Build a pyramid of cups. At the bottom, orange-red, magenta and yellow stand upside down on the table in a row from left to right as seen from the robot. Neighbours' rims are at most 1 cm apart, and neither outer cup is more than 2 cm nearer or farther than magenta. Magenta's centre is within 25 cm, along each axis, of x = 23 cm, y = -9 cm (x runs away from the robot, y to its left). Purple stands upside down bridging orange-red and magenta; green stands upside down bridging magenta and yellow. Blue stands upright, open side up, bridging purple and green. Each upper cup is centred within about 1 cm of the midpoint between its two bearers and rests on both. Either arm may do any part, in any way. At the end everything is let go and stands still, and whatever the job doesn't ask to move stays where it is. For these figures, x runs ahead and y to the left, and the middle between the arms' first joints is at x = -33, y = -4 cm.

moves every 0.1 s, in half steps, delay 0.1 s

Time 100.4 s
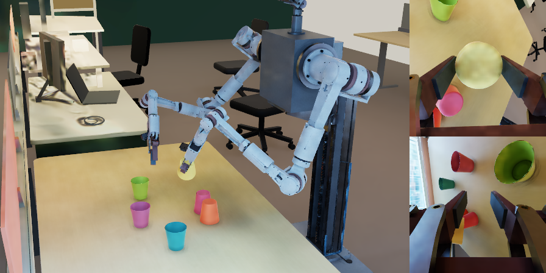C520 R449696717507572431472568568037e510674818 L485693700476578557543456579061e573673622

R439524521555480530505 L529558532437502492490
R440524519553480530500 L529558532441504492490
R450520514544482524500 L523556519456502493490
R462514512535486521500 L519554513470502495490e500502566
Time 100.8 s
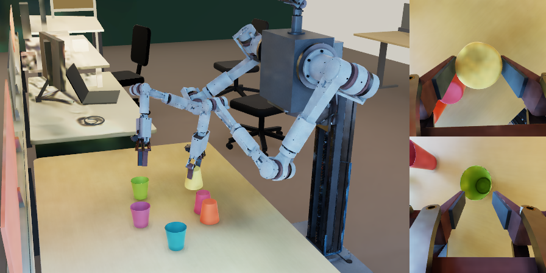C520 R436703723496594465450528582042e493662811 L492706706483597518542491590060e561667634

R478510507521492512500 L513550500484500496490e522518546
R489506502511496506500 L513542500
R496504501e505504487 L508532495
Re509508488 L504524495
